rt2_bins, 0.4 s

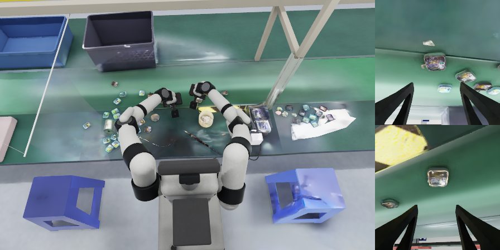R 612 -98 75, 39 -17 -91, 40 92 0, 54. L 573 78 62, 39 7 -92, -16 99 1, 66. Camera -181 8 1202, 46 -1 -89, -5 -100 -1

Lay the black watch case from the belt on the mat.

0 128 128 130 128 128 128 101 130 128 127 128 128 128 68
